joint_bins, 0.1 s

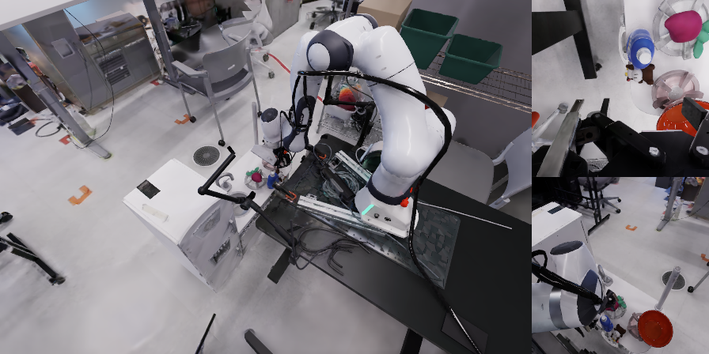R joints -8 48 -1 -124 -51 166 135, 479 -61 201, -4 -19 -98, 100 -6 -2, 88. Camera 46 609 1172, 35 -46 -81, -80 -61 0

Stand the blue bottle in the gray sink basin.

127 129 129 129 130 129 128 255
